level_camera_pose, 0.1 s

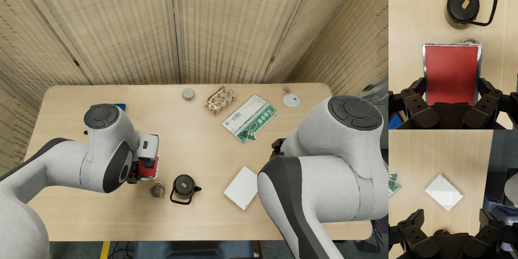R 221 594 141, 0 100 -4, 7 -4 -100, 85. L -186 711 204, 1 100 -3, -8 -3 -100, 80. Camera 895, -1 90 43, 100 1 0
R555649285500600496507496400085 L454678301501600497492497400080

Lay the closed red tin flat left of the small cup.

L443675293500600499489499401040
